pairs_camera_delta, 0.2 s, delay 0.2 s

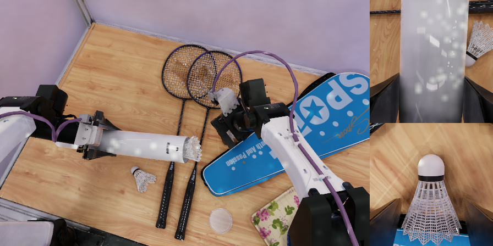R 154 33 765, -29 8 95, 73 -62 27, 74. L -193 53 654, 88 23 41, -14 96 -24, 64. Camera 745, 0 -37 -93

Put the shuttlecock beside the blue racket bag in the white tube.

R: position x=+1 y=-3 z=-3 rotation rx=+0.3 ry=+0.2 rz=+0.0 | L: position x=+0 y=+0 z=+0 rotation rx=+0.0 ry=+0.0 rz=+0.1 grip=-7
